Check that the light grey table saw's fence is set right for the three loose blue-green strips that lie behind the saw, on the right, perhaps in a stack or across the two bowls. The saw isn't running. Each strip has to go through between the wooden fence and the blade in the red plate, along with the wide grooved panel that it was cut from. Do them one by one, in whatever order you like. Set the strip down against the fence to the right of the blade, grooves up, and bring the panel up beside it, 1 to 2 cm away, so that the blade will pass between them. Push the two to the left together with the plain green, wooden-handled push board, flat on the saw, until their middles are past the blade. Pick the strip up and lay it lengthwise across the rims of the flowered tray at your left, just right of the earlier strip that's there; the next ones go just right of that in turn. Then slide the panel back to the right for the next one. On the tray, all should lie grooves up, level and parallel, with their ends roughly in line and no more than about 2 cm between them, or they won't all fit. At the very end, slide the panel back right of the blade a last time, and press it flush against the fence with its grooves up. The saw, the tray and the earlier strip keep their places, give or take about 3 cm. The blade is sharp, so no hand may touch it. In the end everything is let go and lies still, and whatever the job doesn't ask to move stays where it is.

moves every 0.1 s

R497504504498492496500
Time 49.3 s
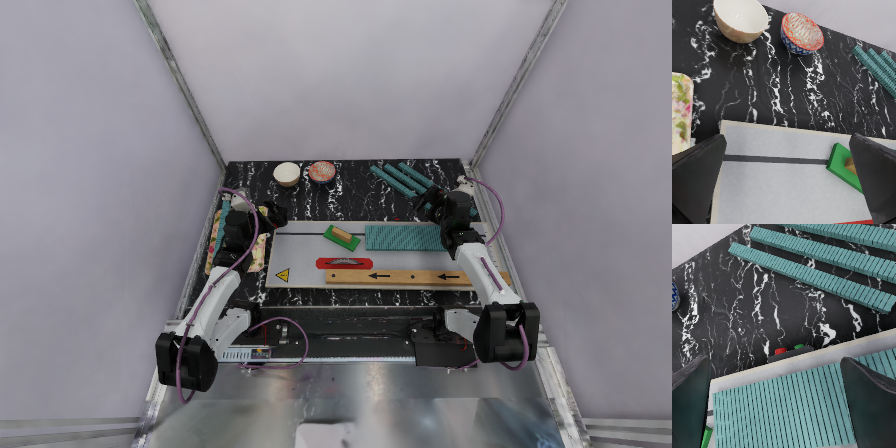C557 R575696395502540592590540480101 L445692387517523596590457495100

R493509509496484491500
R494520519491472484488
R496523528490464479488
R501523539488457476480
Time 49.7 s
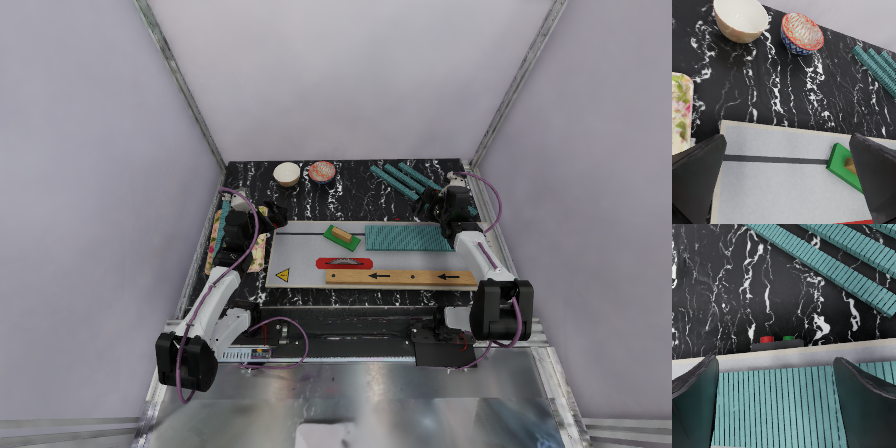C557 R575706400489552585596528495088 L445692387517523596590457495100

R502526543486452474488
R502526543485448474480
R502529540483447474487
R503530538482448475480
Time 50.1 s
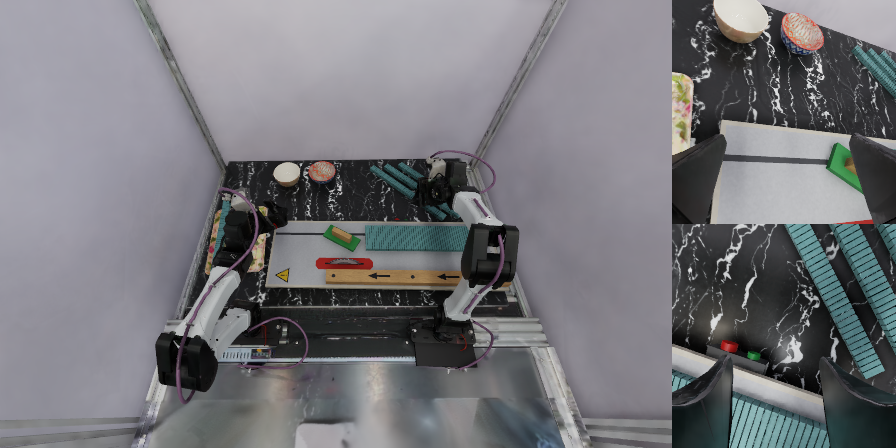C557 R576715415472568568595510529067 L445692387517523596590457495100

R504530537482450477488
R501531545486459480484
R497534550490467484492
R489538548495480491494
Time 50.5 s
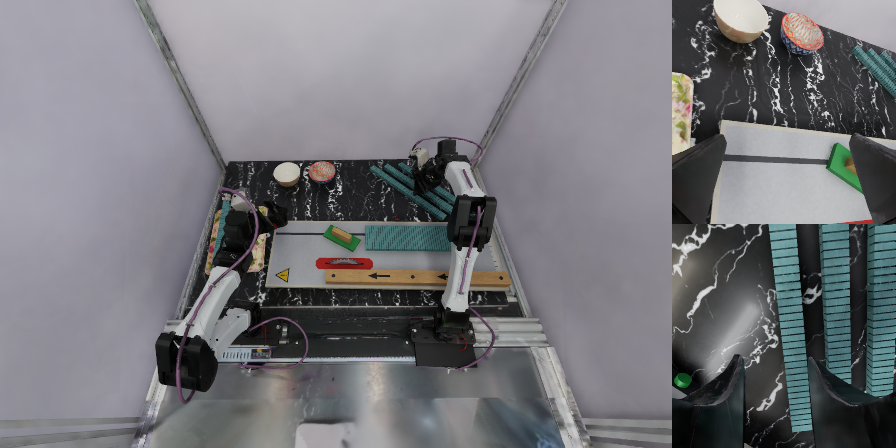C557 R579727437466582546577496564048 L445692387517523596590457495100

R481538546500490496500
R482529528500495499500
R487516517501497499500
R494500511
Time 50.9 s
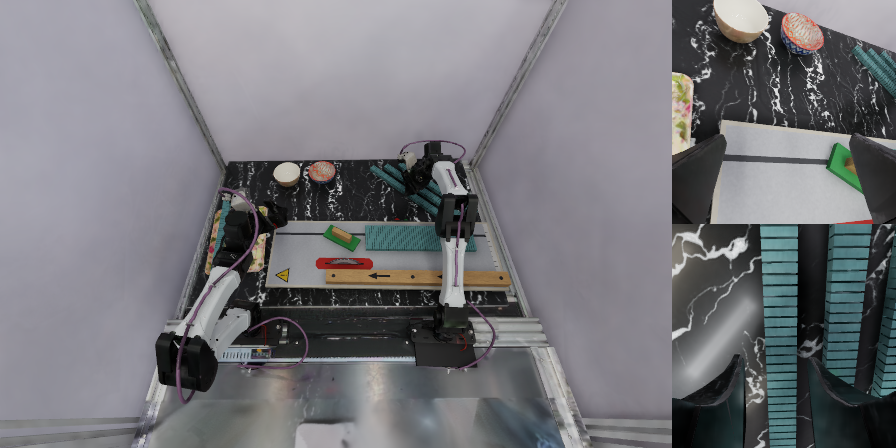C557 R574739445464584541572497569048 L445692387517523596590457495100

R498492507
R498490507
R498492505
R498493505
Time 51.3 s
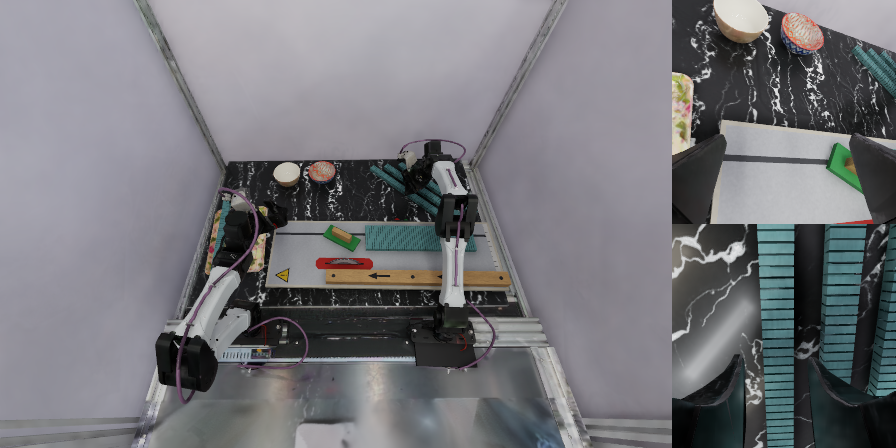C557 R574738446465584542572496569048 L445692387517523596590457495100

R498494504
R498495503
R498498501
R497501499
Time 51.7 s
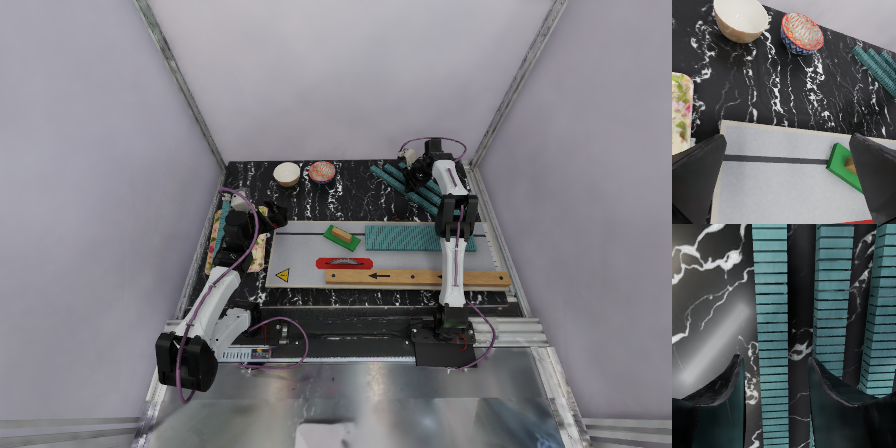C557 R574736447465583544572494569048 L445692387517523596590457495100

R498503499
R499503498
hold
hold
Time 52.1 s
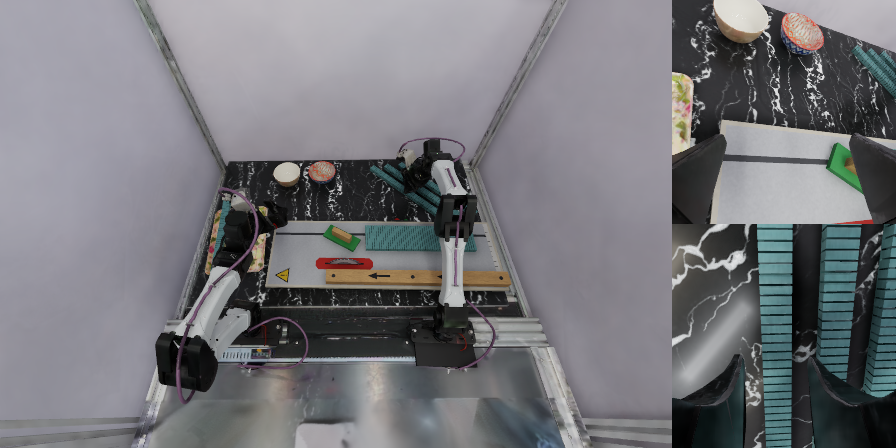C557 R574737447465583543571495570048 L445692387517523596590457495100

hold
R499506503
R497511507501500501500
R495518509
R493520511
R492516510
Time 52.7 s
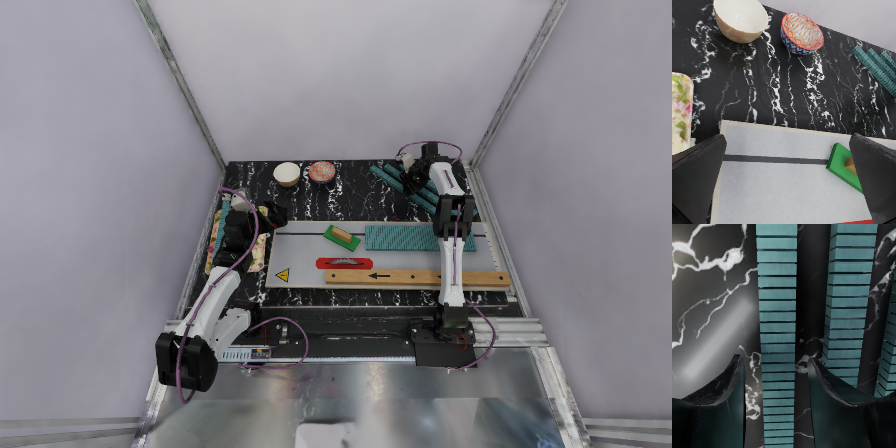C557 R573743447464584541571496570048 L445692387517523596590457495100

R493511508502500501500
R495503507
R498502505
R499502504
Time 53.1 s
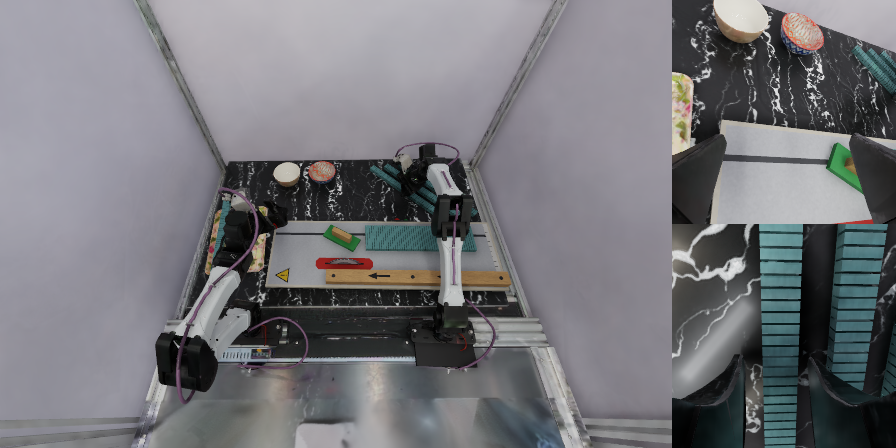C557 R572744448464584541570495571048 L445692387517523596590457495100

R499502504
R499502503
R499501502
hold
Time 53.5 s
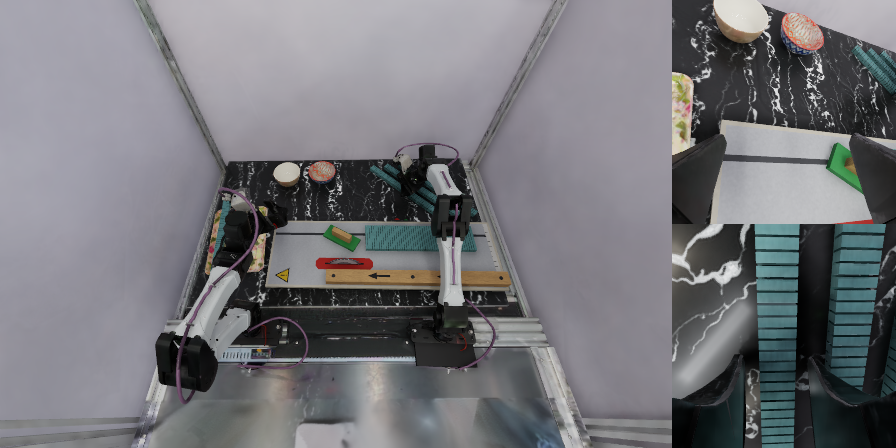C557 R572745449464583542571495571048 L445692387517523596590457495100

hold
hold
hold
hold
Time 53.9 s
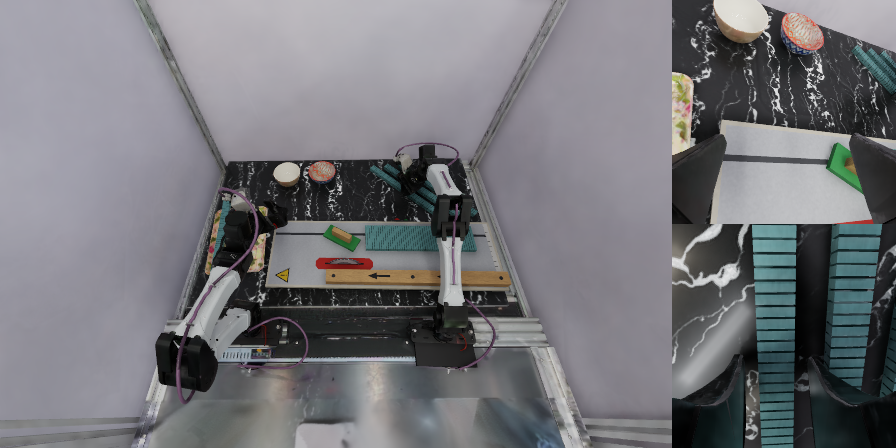C557 R572745449464583543571495570048 L445692387517523596590457495100

R499500499499500500482
R499500499499500500482
R500500499499500500468
R500500499499500500481
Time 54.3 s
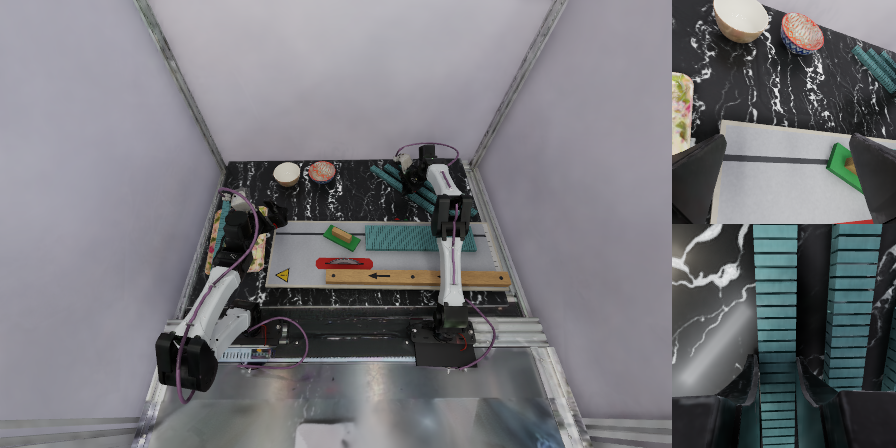C557 R572745449464583543571495570027 L445692387517523596590457495100

R500496497499500500485
R499493496499500500485
R499486492498499500485
R499480488498497500490
R499466477496495500490
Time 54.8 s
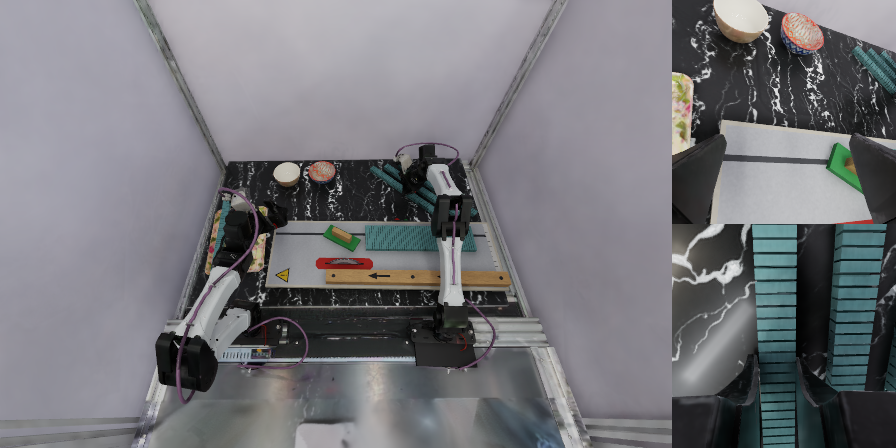C557 R571745448464584541571497570027 L445692387517523596590457495100

R499452469496492500490
R499431461499486500490
R499412458504481501490
R499412452509476501490
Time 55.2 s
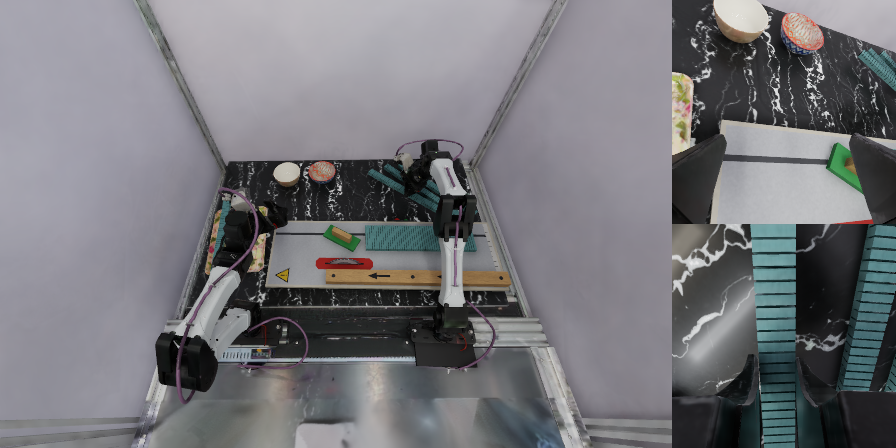C557 R571733439461586533564499577027 L445692387517523596590457495100

R497423444511472502490
R499447425508469502490
R502465415506467502490
R503477408504468502490
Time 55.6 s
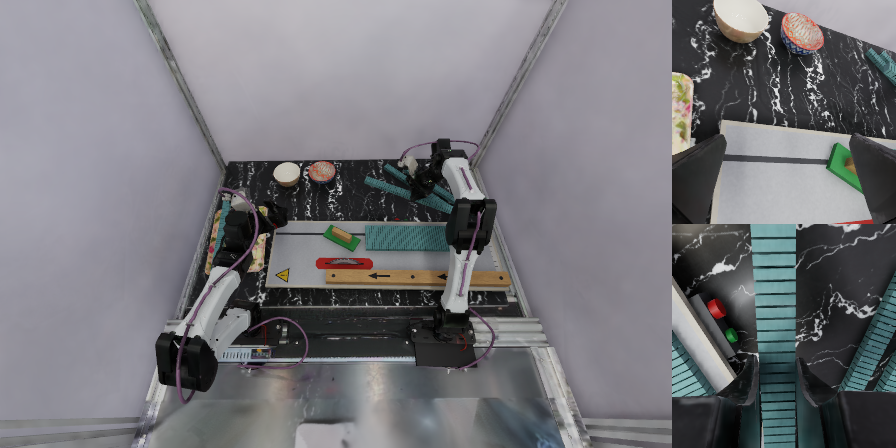C557 R570719421454584527545497589027 L445692387517523596590457495100

R502480406504468502490
R500482408505471502490
R498485407505473503490
R497492406504477503490
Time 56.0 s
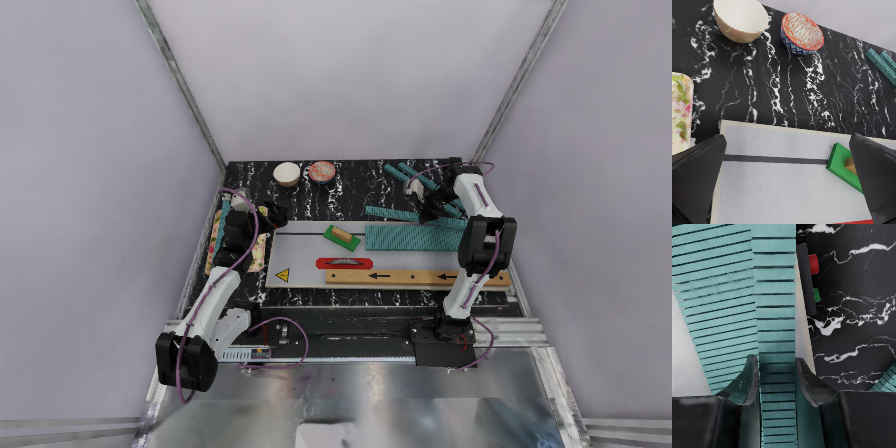C557 R572715390449585513518496598027 L445692387517523596590457495100

R497498406503479503490
R498504417503483503490
R498508429505486502490
R498516450505490503490
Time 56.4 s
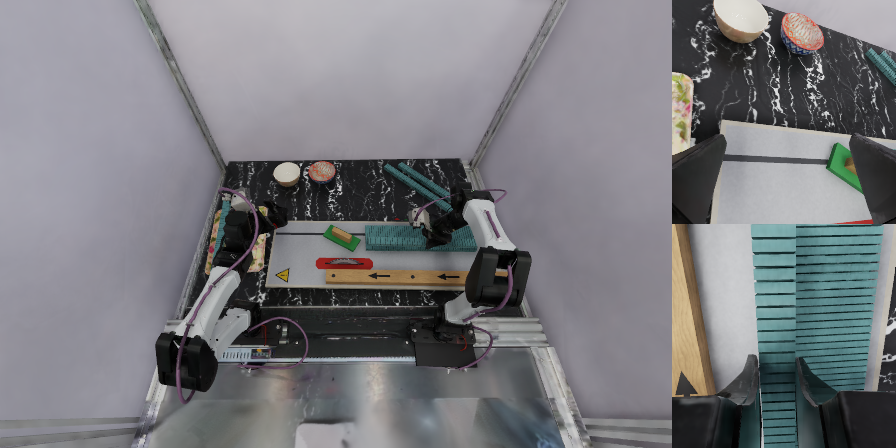C557 R572716366448585508503493600027 L445692387517523596590457495100

R497524465504494503490
R496526478500497504490
R495526484497499504490
R496515491498500504490
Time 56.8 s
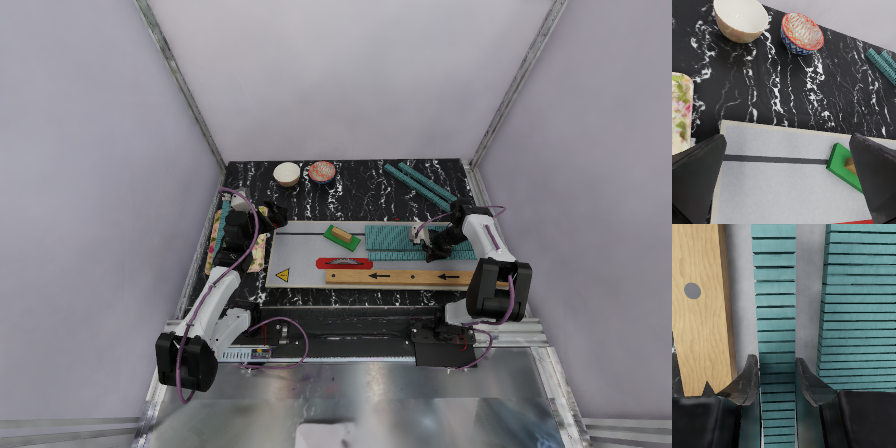C557 R572723359448585506500493600027 L445692387517523596590457495100

R496508493499500504490
R496504494499500504490
R496503493499500504490
R496503492498500504490
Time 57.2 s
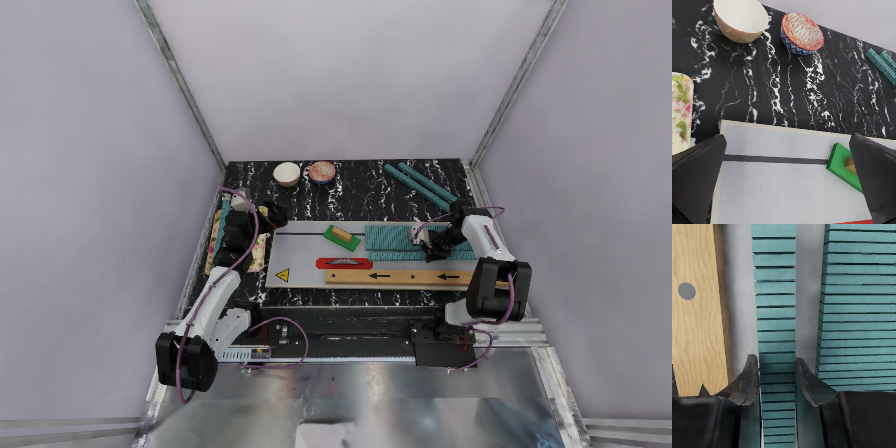C557 R572724359448585506500493600027 L445692387517523596590457495100

R496503491498500504490
R496503492498500504490
R497501495499500503490
R498499497
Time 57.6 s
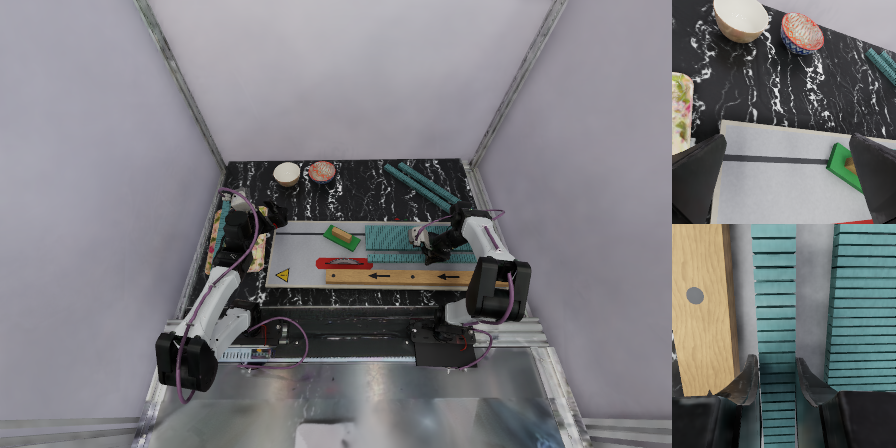C557 R572726358446584505501494600027 L445692387517523596590457495100

R498498498
R499499498
R500499498
hold
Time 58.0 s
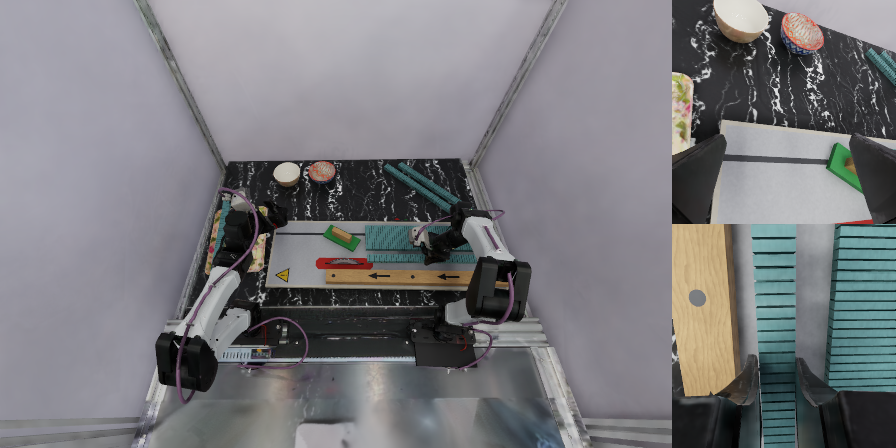C557 R571725358444583505501494600027 L445692387517523596590457495100

hold
hold
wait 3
R500507502
R500514505501501500490
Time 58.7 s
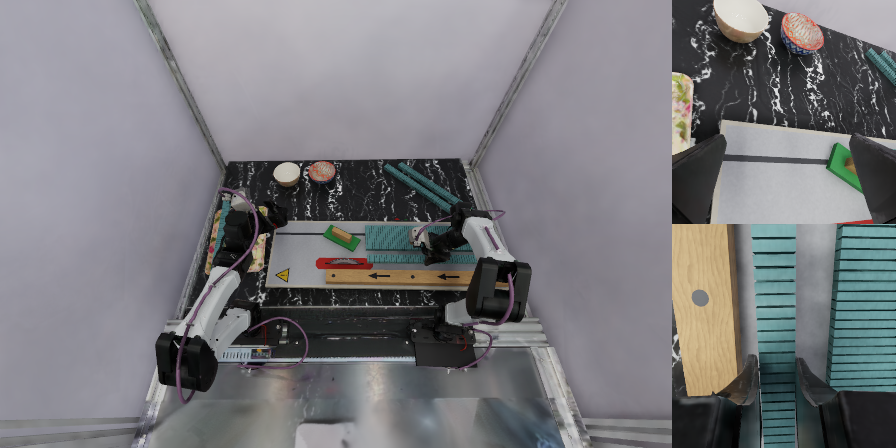C557 R571726357444583505501495600027 L445692387517523596590457495100

R499521505
R499524506
R499522505
R499519504
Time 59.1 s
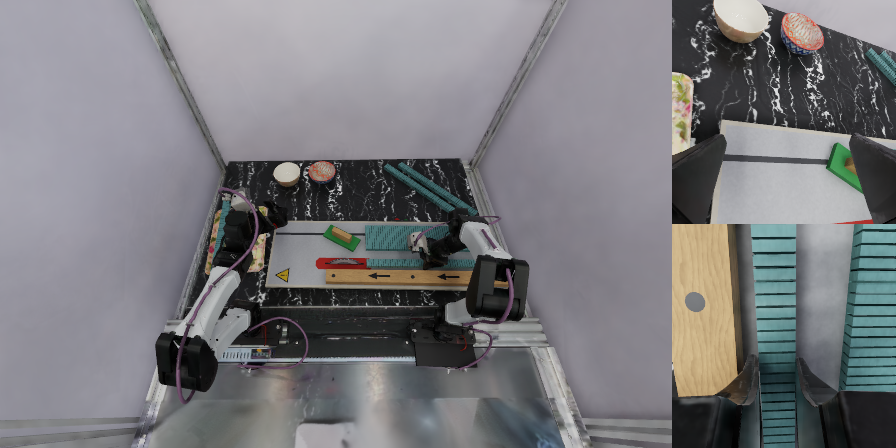C557 R571731356444583504501495600027 L445692387517523596590457495100

R499511505
R499504505501500500490
R499499503499500500514
R499497502499501500508
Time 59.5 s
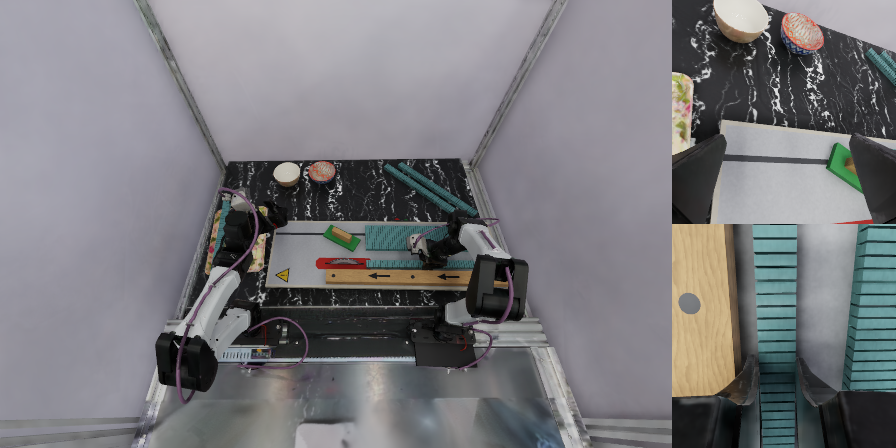C557 R571733356445583505501494600027 L445692387517523596590457495100

R499489500499501499507
R499482499
R499477505500502498493
R499475510500502498493
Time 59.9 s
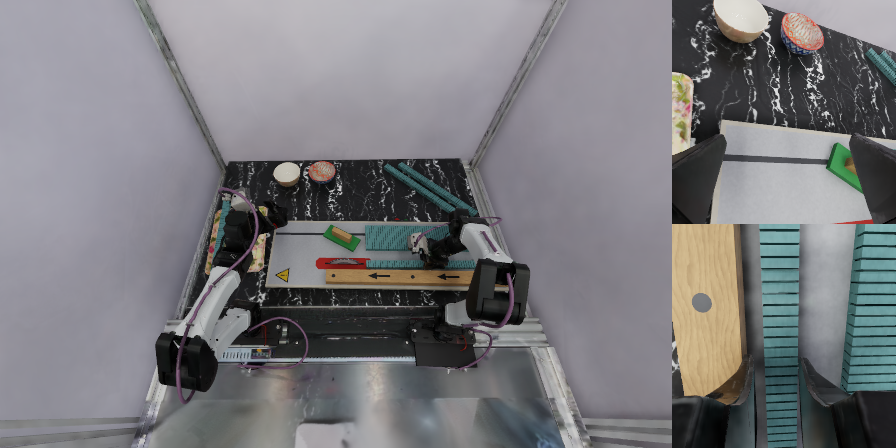C557 R571729356445583506501494600031 L445692387517523596590457495100

R500482526503502498475
R501489537505501498479
R501505532504500498477
R501518525503500498492
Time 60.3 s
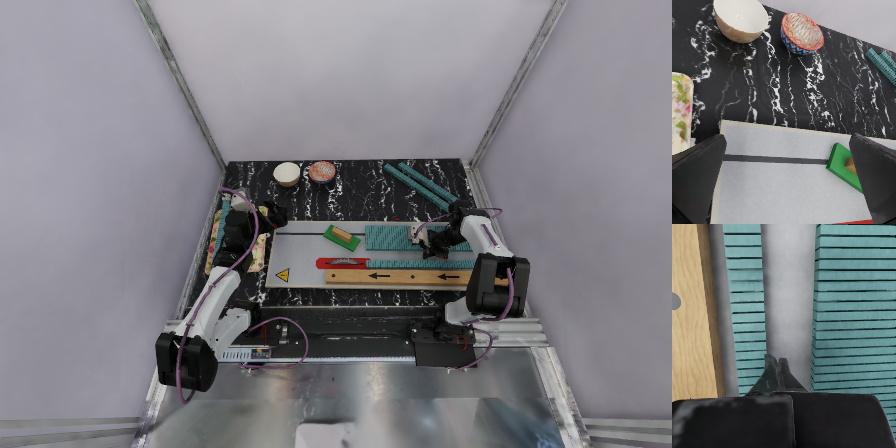C557 R571727362445583508502491600001 L445692387517523596590457495100

R500523515502500498500
R499526508500500498500
R498518501
R498509499
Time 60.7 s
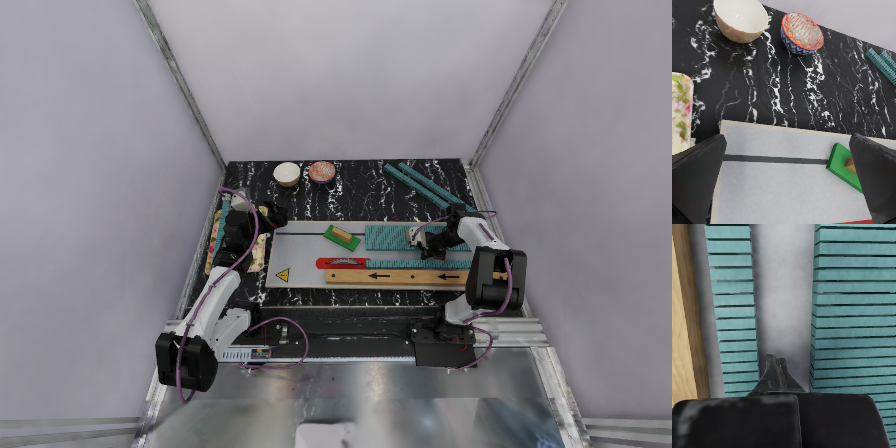C557 R571732363445583508502491600000 L445692387517523596590457495100

R499503495499500499500
R499501491
R498501486
R498502482
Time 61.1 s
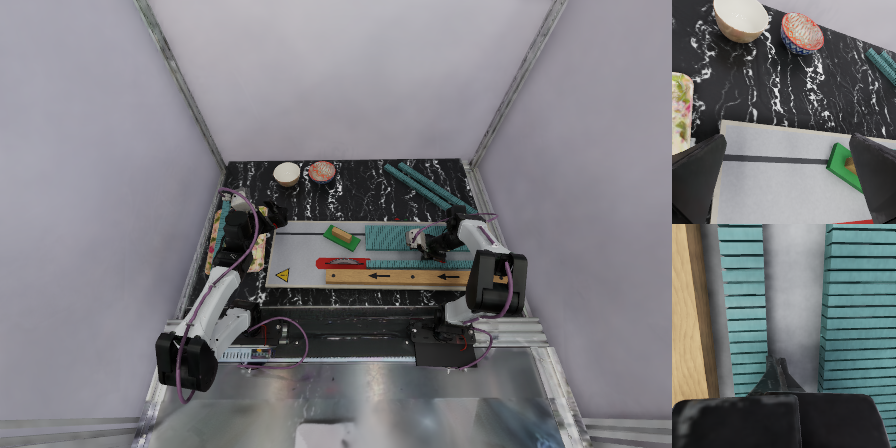C557 R571732360445583508502491600000 L445692387517523596590457495100

R498502480
R499502479
R499502485
R500502490
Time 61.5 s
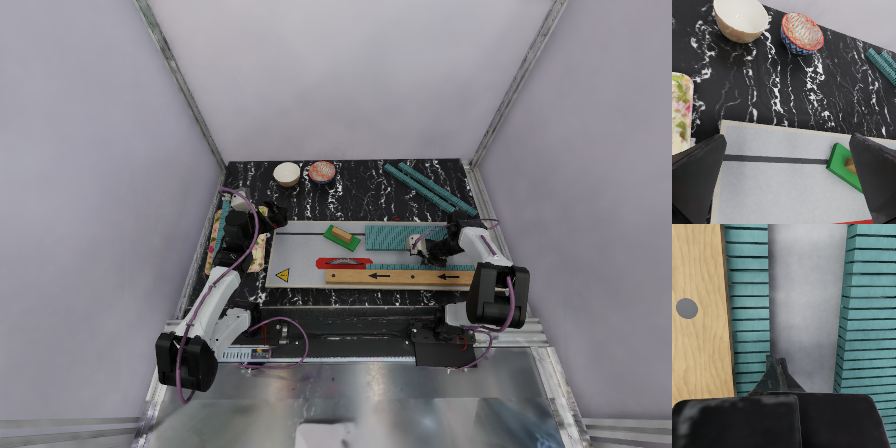C557 R570732357445583510501488599000 L445692387517523596590457495100

R500503495495501499500
R499503499493501500500
R499495502491502500500
R500487504490502500500
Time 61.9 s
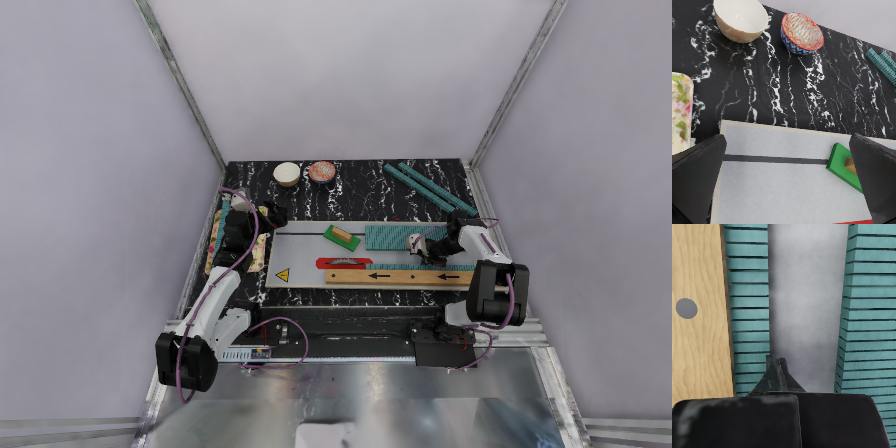C557 R570732357445583508501491600000 L445692387517523596590457495100

R502476513493507498514
R505469522497512496506
R507475535497527495514
R509483544494540494506
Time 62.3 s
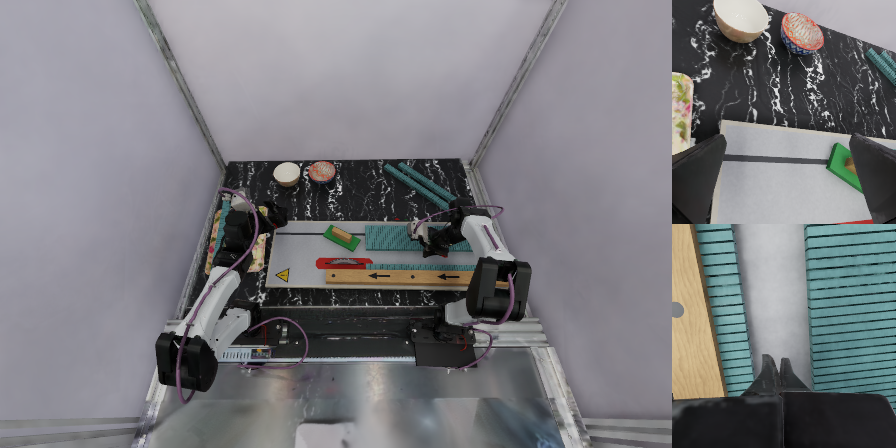C557 R571723363446583512514495599010 L445692387517523596590457495100

R510494551491552493526
R512499559490559492519
R512501562491562492531
R512500562492564491519
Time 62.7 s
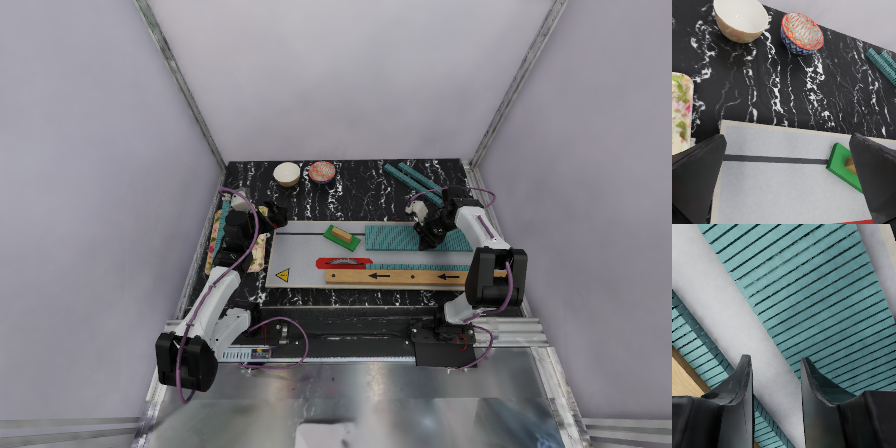C557 R572724374460589522558506581043 L445692387517523596590457495100

R512499558491564490531
R512499554490564489519
R511500555491562489531
R511500555492561488519
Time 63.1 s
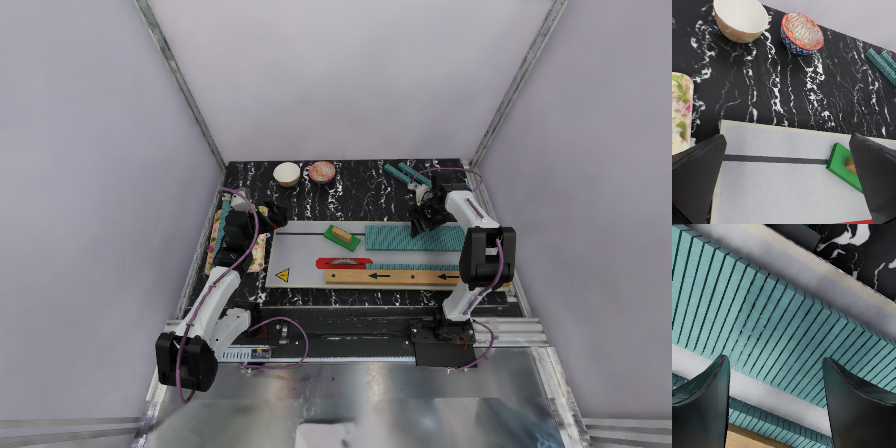C557 R573725387480595526592508539078 L445692387517523596590457495100

R509501555495553490526
R507501555499545490514
R506511542502530492512
R505521531504518493500
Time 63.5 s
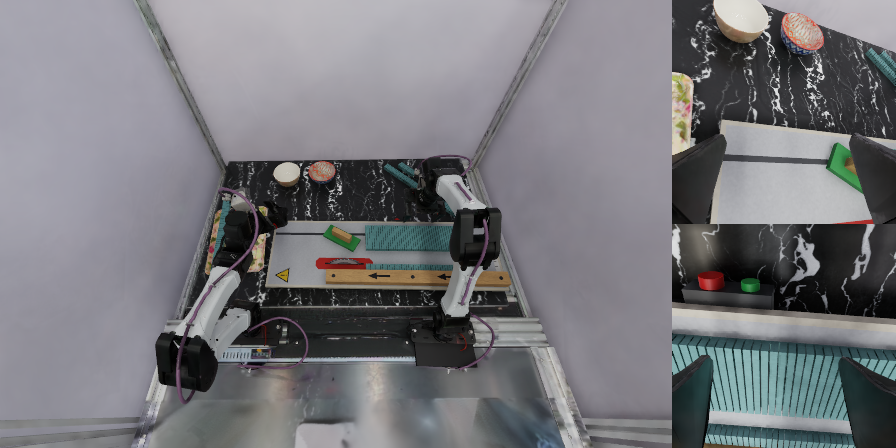C557 R574727399494597524600505503099 L445692387517523596590457495100

R504522516504509494500
R503520511504504495500
R503515508503502495500
R503510510504502495500
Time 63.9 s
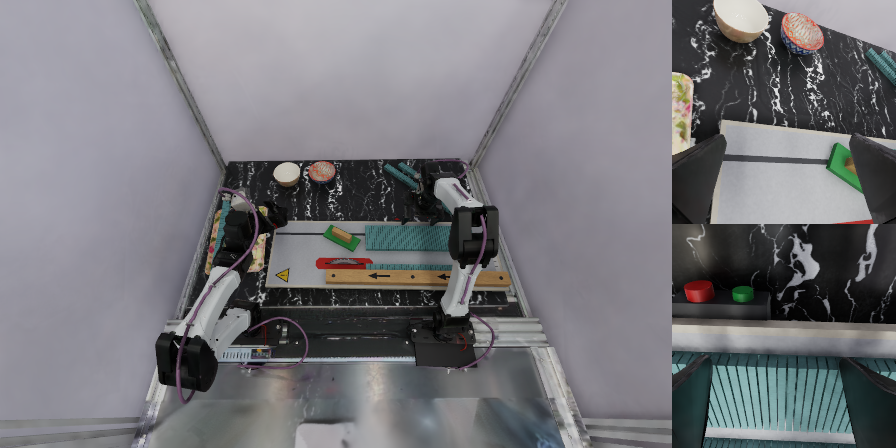C557 R574732399495597523600505500099 L445692387517523596590457495100

R503506513505502495500
R503505513505502495500
R503504512504502495500
R503504512504502495500
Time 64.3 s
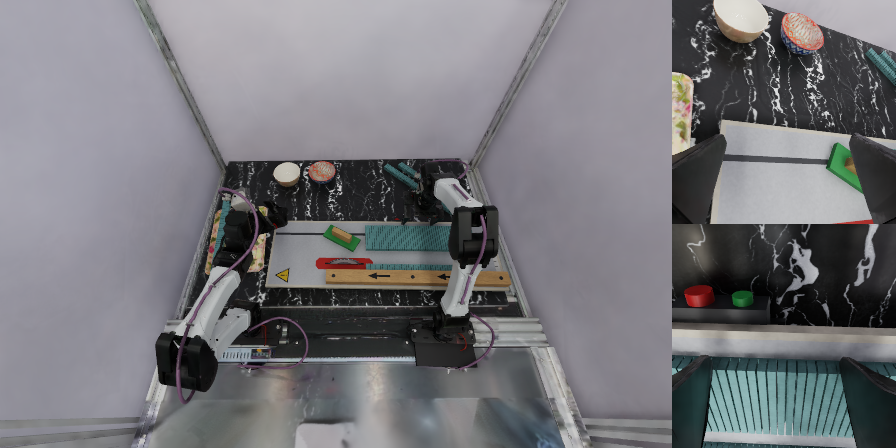C557 R574732400496597525600504500099 L445692387517523596590457495100

R503504510503502495500
R502504507502502496500
R502503504501501497500
R502501502
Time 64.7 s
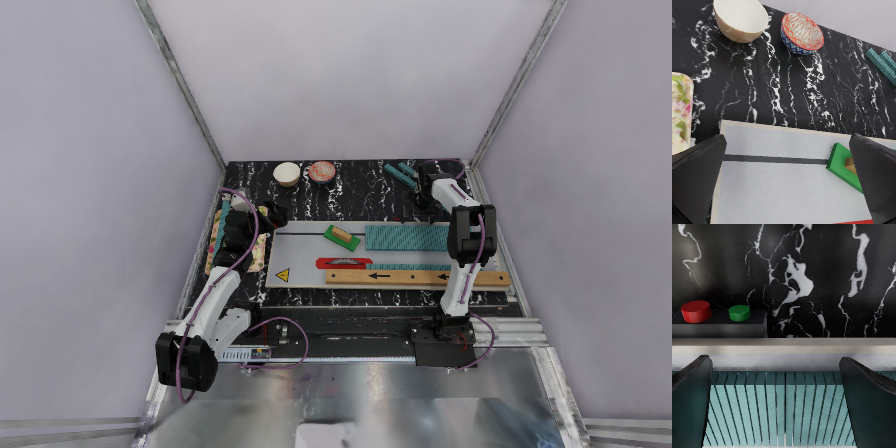C557 R575733402500596527600500499099 L445692387517523596590457495100

hold
hold
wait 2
R499498495501500501500
R498497491
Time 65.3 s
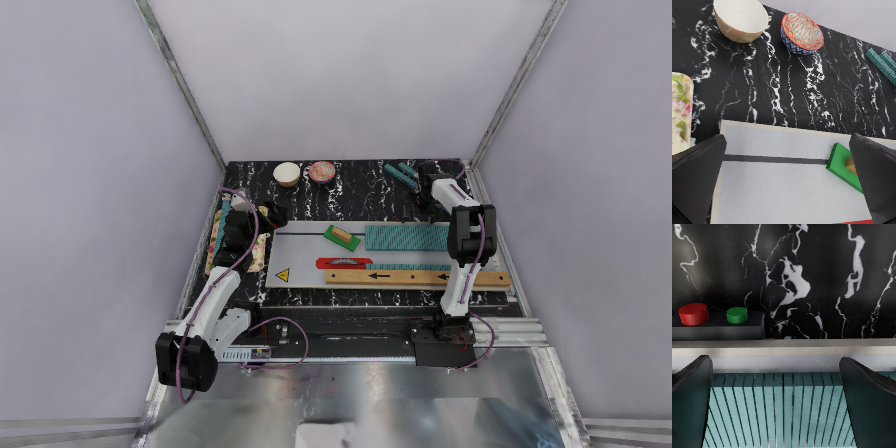C557 R575733402501596527600500498099 L445692387517523596590457495100

R498497484
R497492481
R497492476
R497492476
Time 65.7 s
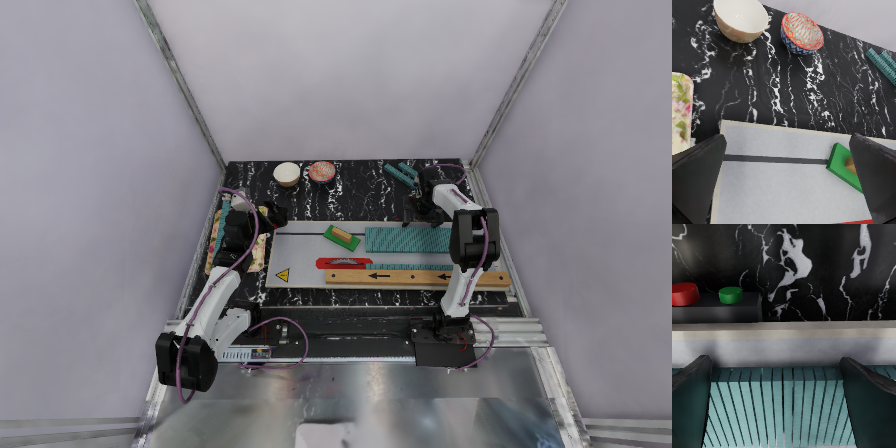C557 R575735397501596527600500498099 L445692387517523596590457495100

R497492477
R497492479
R497493482
R498495484501499501500
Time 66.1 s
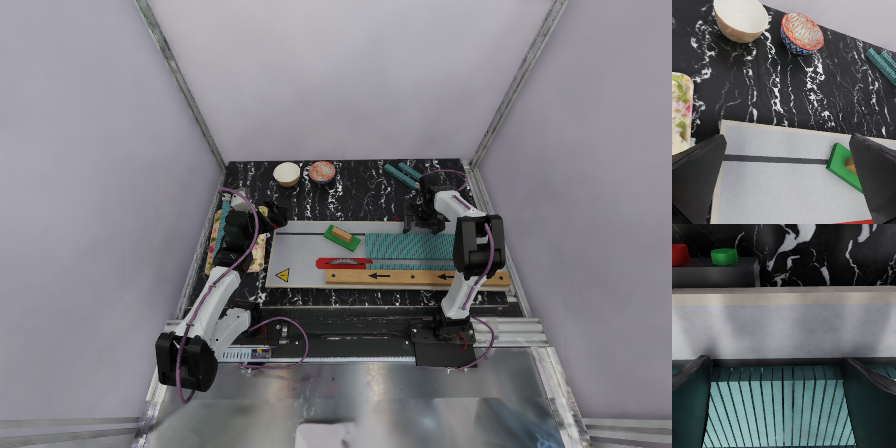C557 R575735390501597526600500498099 L445692387517524596590457495100

R498495490
R498494494
R498494496
R498494496
R498494496
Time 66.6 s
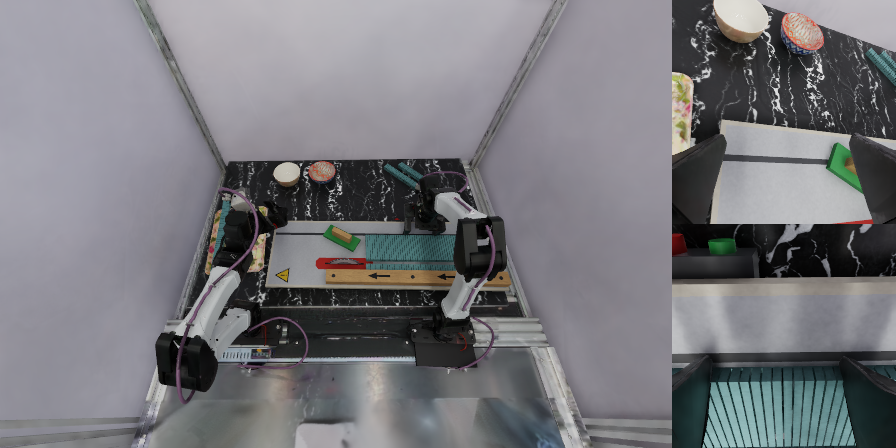C557 R575735389501597526600500498099 L445692387517524596590457495100

R498494496
R498494497
R498495499
R499497499
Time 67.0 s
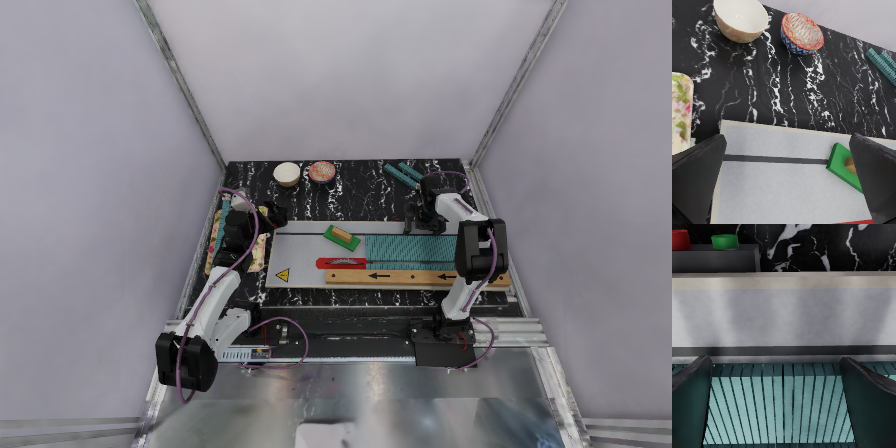C557 R575733388500596528600500498099 L445692387517524596590457495100

hold
hold
hold
hold
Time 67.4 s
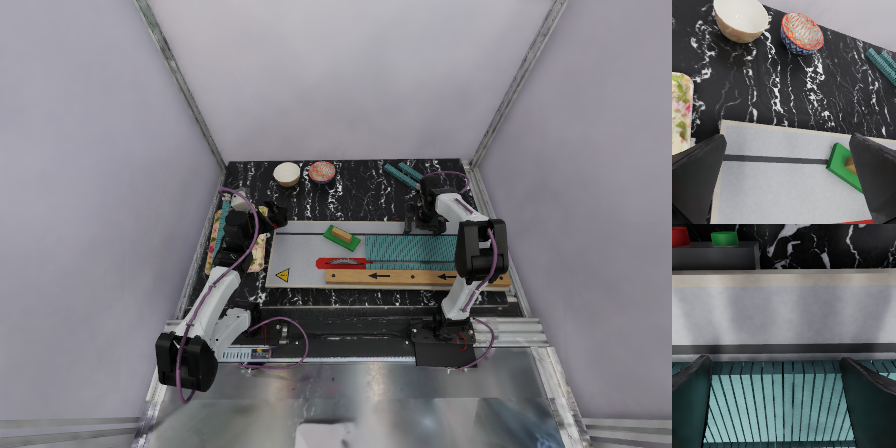C557 R575733388500596527600500498099 L445692387517524596590457495100

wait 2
R500494511505500500500
R501489521509500499500
R501483518508500499500
R501477515507500499500
R499464511505498499500
R498454508504497499500
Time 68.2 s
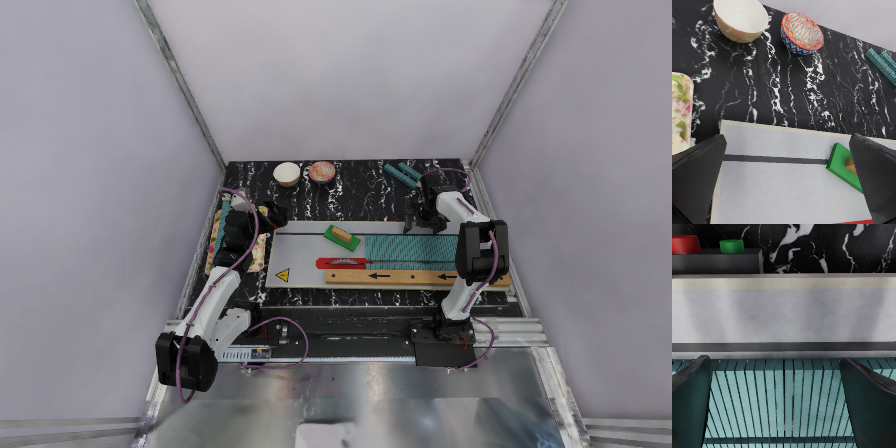C557 R574729390500595530600500498099 L445692387517524596590457495100

R486460506502491498500
R474473503499486498500
R453486497496477497491
R438493493494471497491
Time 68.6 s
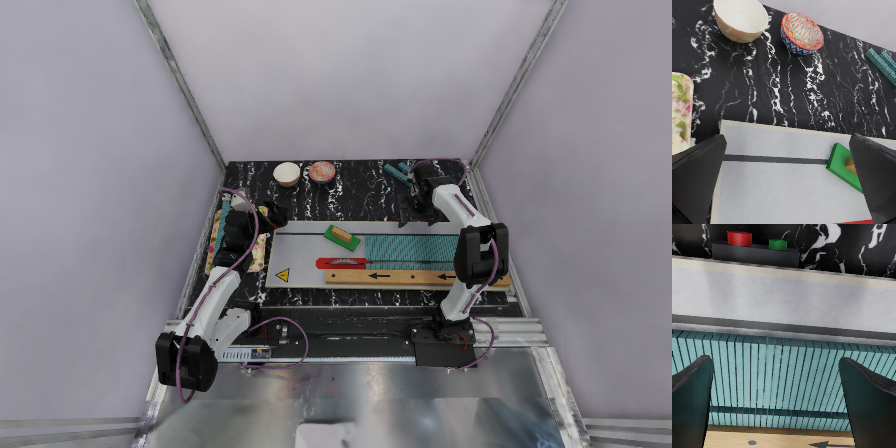C557 R565720390497595530599499513095 L445692387517524596590457495100

R425497492492465496486
R419500490491463496492
R418499489490461496488
R419499487490461496493
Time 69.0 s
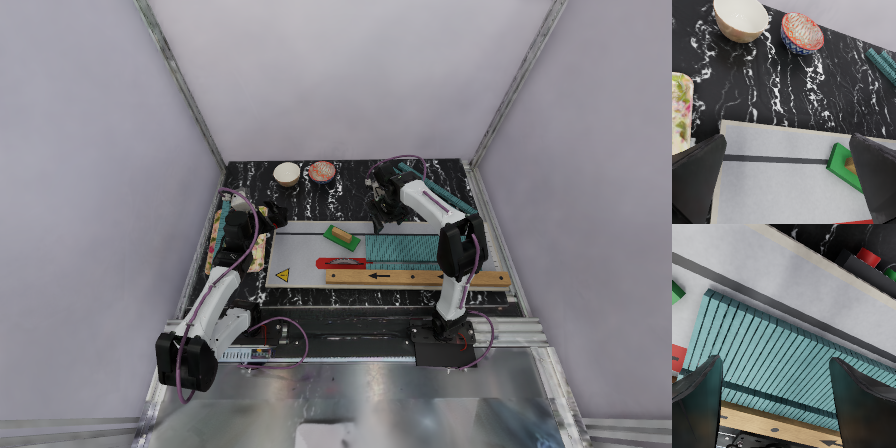C557 R539719386490597521587499550080 L445692387517524596590457495100

R422498487490462495488
R423498486490462495492
R429500490492467496490
R436501494494471497495
